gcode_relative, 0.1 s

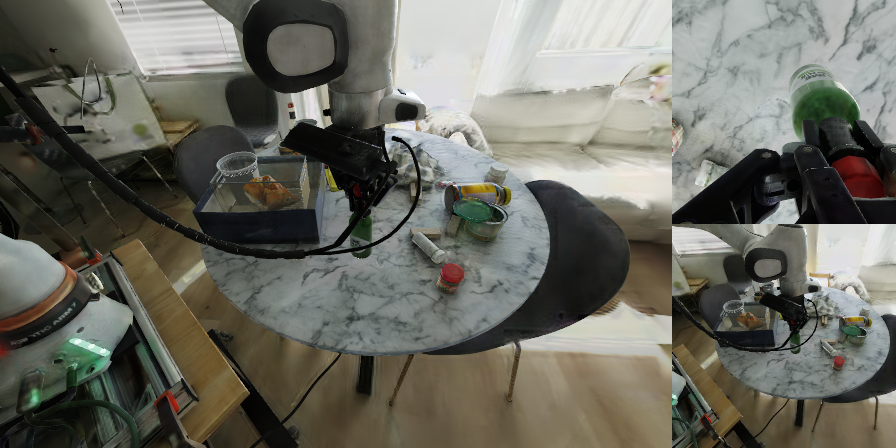R 482 -294 186, 2 -1 -100, 0 100 -1, 24. Camera 185 -529 494, 51 53 -68, 68 -73 -5

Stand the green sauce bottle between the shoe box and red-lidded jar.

G91 G1 X4.0 Y-0.8 Z-10.3 A0.0 B0.0 C0.0 S0.3
